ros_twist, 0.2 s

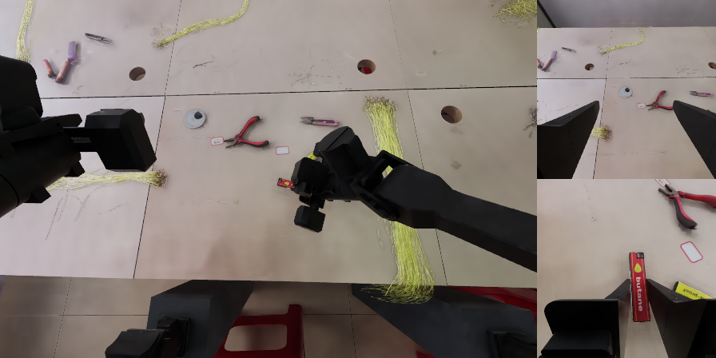R 325 72 36, 18 61 -78, 96 -29 -1, 15. L 349 340 296, 77 0 -63, 0 -100 0, 86. Camera 200 106 531, 28 6 -96, 2 -100 -6

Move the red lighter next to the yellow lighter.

right_twist: {linear: {x: 0.006, y: -0.009, z: -0.056}, angular: {x: 0.01, y: -0.01, z: -0.01}}
right_gripper: {position: 0.000}
left_twist: {linear: {x: 0.000, y: 0.000, z: 0.000}, angular: {x: 0.00, y: 0.00, z: 0.00}}
left_gripper: {position: 0.086}
